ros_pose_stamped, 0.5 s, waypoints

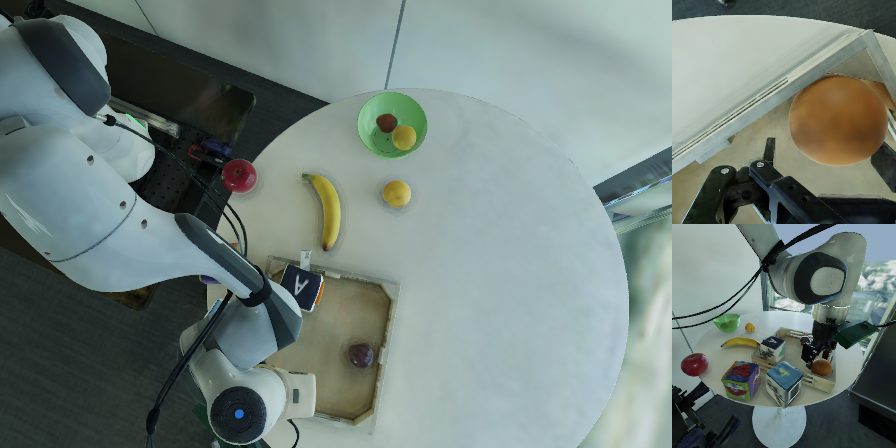R 547 -307 47, 0 0 -100, -92 40 0, 80. Camera 610 -154 977, -8 19 -98, 92 40 0
pose: {position: {x: 0.5466, y: -0.3072, z: 0.0468}, orientation: {x: 0.547, y: -0.837, z: 0.000, w: 0.001}}
gripper: {position: 0.0800}

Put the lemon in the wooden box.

pose: {position: {x: 0.5453, y: -0.3062, z: 0.0485}, orientation: {x: 0.547, y: -0.837, z: 0.000, w: 0.001}}
gripper: {position: 0.0795}
